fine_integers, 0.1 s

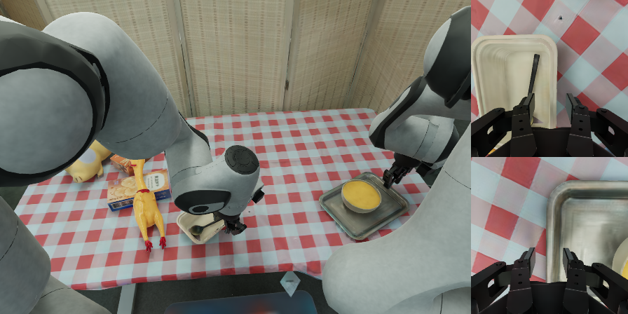R 455 -531 44, 1 -1 -100, -45 89 -1, 36. L 321 26 61, 17 16 -97, -73 -64 -23, 40. Camera -100 -8 762, 70 -1 -72, -4 -100 -2
45544,-53086,4381,-7280,30435,-163,3563,32092,2639,6102,-26622,11953,-1284,4004

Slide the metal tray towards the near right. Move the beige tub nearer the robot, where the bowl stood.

45348,-52984,9982,-7293,30492,-110,3573,31040,2361,11708,-26490,11963,-1263,3982
